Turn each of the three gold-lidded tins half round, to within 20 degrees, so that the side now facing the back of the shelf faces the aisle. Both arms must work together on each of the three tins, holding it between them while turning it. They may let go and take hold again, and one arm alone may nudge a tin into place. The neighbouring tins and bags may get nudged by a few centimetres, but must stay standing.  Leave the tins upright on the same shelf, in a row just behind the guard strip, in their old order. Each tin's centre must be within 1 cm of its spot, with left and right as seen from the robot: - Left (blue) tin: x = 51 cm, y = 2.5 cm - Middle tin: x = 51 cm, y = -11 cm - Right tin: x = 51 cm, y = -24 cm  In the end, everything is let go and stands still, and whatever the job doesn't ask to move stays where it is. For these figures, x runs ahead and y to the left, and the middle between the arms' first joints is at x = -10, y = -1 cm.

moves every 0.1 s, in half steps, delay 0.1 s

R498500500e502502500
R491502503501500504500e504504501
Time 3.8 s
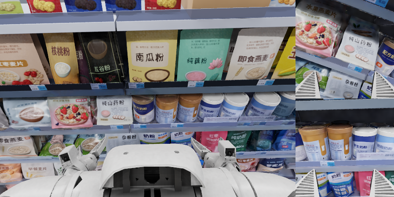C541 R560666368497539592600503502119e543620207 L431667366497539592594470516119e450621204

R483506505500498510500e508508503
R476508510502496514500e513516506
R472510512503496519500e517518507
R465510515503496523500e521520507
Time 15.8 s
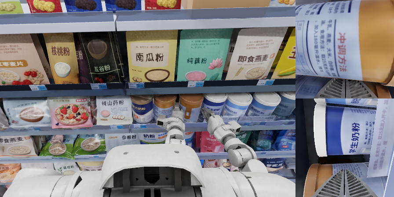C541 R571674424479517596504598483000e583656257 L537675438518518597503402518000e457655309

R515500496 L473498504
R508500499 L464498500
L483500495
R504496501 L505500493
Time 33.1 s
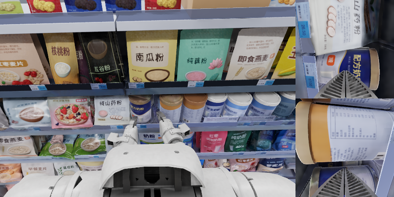C541 R507675421473518595506598483000e554661257 L475674411512518598501402517000e402653281

R476494561 L454502519
R475498567 L459502540
R479496555 L469496540
R479496553 L492496549
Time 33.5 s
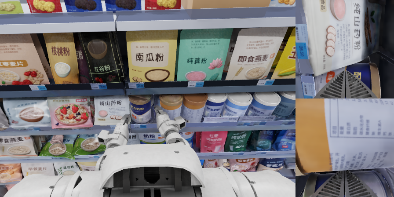C541 R504675433473518595506598483000e549664269 L465675416512518598501402518000e395647281

R477498559 L506498564
R480496548 L509494556
R475494518 L518492529
R466498497 L525496508
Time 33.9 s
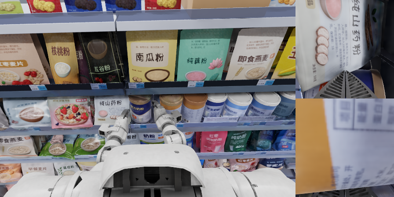C541 R500674442473518595506598483000e546664278 L465675425512518598502402518000e396648287

R491502491 L532496503
R506502487500500500500 L540496504
R515502480500504500500 L546496505
R516502472500504502500 L541496506
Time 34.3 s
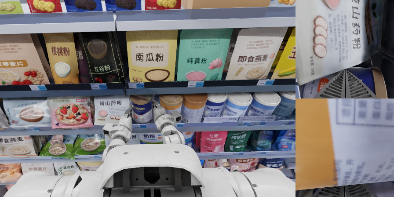C541 R502674442476517595505598483000e545664276 L469675426510518598502402518000e400650290

R507502455500510502500 L526496516
R499504439500516502500 L514496525
R484504433497516504500 L511496532
R478504432497512504500 L515496535
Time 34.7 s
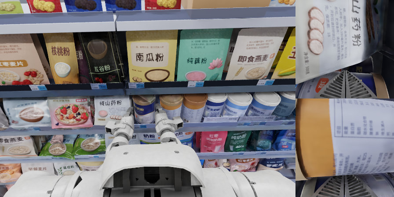C541 R506674433486517598504599484000e542662267 L470675430510518598502402518000e403651293

R473506439497504504500 L513496536
R472506447 L510496538
R487506470 L502496527
R508506489 L492496513
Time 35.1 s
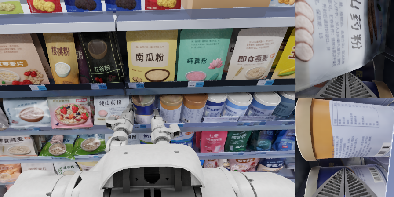C541 R503674423490517598502598483000e538660258 L470675437511518598502402518000e403650297

R518504527 L490496488
R519504558 L489498468
R509500544 L494500473
R499498546 L494500471
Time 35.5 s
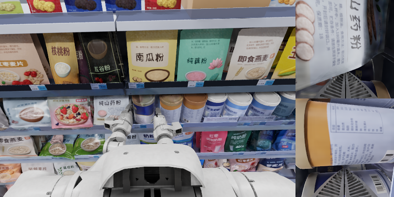C541 R506674428489517598502598483000e539661262 L469675435513518598502402518000e401650294

R494504562 L494496461
R493498574 L501498454
R491496573 L507500453
R483496544 L517502470e511512479
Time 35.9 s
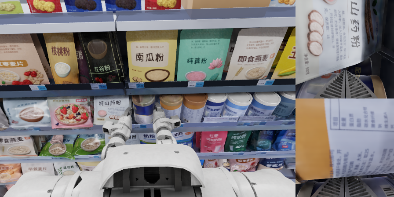C541 R506675440489518598503598482000e537662272 L469674427512517598502402517000e400650290

R476496512 L520502491e519514493
R481500489 L515502506
R485500477 L510502514
R485500455 L509502532
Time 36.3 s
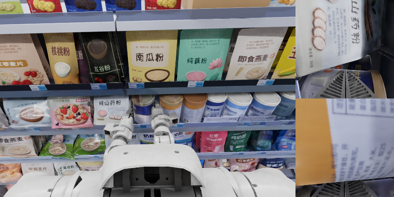C541 R504674442490518598502598482000e535661275 L470674426511517598502401517000e402651289

R487502439 L511502544
R490504432 L518500551
R489504429 L524498552
R486506435 L523496550
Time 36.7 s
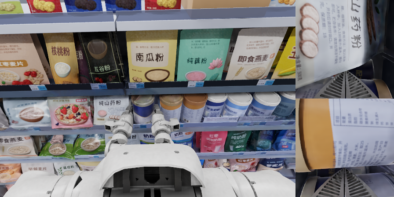C541 R505674432491517598502599483000e536661266 L469675435510518598502402517000e403651294

R481508440 L519496547
R491508466 L505496531
R506506489 L496496515
R514506526 L491496482
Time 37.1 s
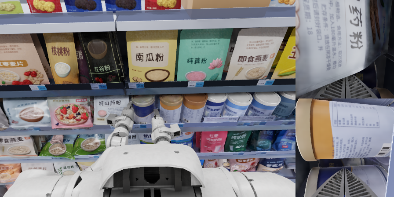C541 R504674423489517598502599483000e538660259 L470675442512518598502402518000e405651299

R516506555 L491498454
R503500569 L491500440
R495498570 L489502440
R491498569 L497502439
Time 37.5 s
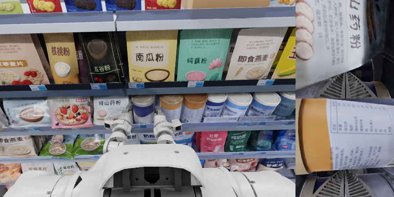C541 R506675433489518598503598482000e538661266 L469674434512518598502402518000e402651293

R493498572 L506502436
R483496542 L516502460
R476494512 L520502487
R479498489 L515500508
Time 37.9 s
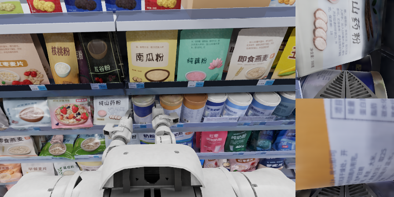C541 R505675443489518598502598482000e535661276 L470674425512518598502402517000e400651287

R481498477 L512500516
R481500454 L511500530
R485500439 L514498543
R486502431 L521498550
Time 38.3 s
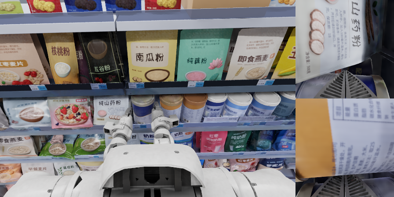C541 R505674438491517598502598483000e535661271 L469675430510518598502402517000e402651291

R487504429 L524498554
R482508434 L522496552
R477508440 L519496547
R489508464 L508496530
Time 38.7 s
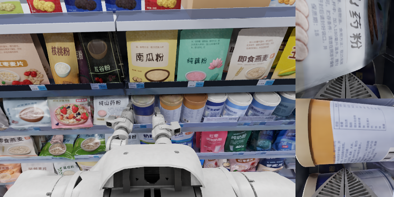C541 R505673426491517598502599483000e537660261 L470675440510518598502402518000e405651297

R504506488 L496496515
R517506470 L491496482
R525504443 L491498454
R527510429 L491502438
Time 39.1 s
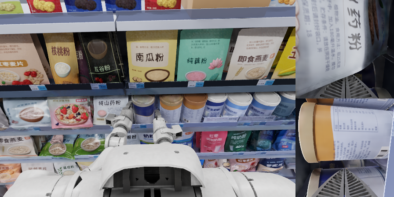C541 R506673420489517598502599483000e540659255 L469674440512518598502402518000e404651297

R517510454 L494502463e493504465
R536510477 L494502463e493504465
R563506488500498500500 L496502449
R569504485500494500500e568498480 L491502440
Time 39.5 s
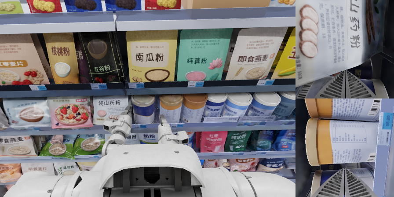C541 R513674412489517598502599483000e546657246 L468674431512517598502402517000e401651290

R538506488 L492500460
R539504494 L494502463
R559502497498494502500 L493498452
R569502497500492500500 L495500444
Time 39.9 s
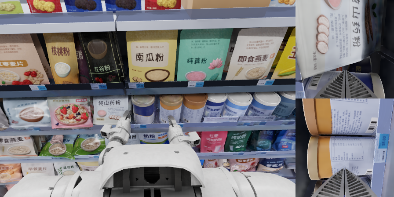C541 R525674411487517598502598483000e556657244 L467674422512518598502402518000e398650283

R541502496500494500500 L496502461
R541506496498494500500 L508502461500508500540
R559502497498494500500 L519498454500516500540
R563502498500494500500 L524502449500520500540
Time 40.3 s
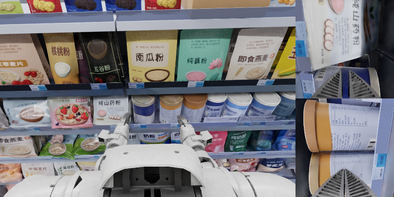C541 R538674411483517597503598483000e566656243 L467674413515517597502401517024e395647277

R541504496 L520504461500514500540
R535508495498494500500 L519506467498514502540
R537506498 L521500471498514500540
R531504497 L518500473500512500540
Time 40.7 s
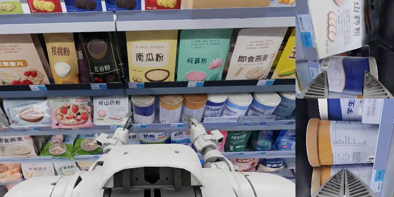C541 R548674411481517597504599483000e574654243 L471674406525518595504402517086e388641274

R525504498500496502500 L516500476500510500527
R521504497 L513500482500508500511
R517506497 L512500486500508500500
R512504498 L510500487
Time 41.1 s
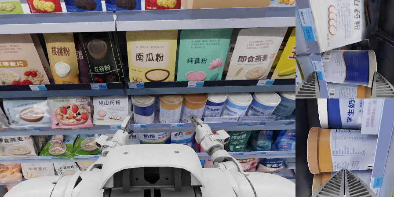C541 R553674411479517596504599484000e578653243 L473674402531518593505402517119e385637272

R512502500 L508498489
R510502500 L507498491500504500500
R510502498498498502500 L507496491
R510502498 L507498491500506500500
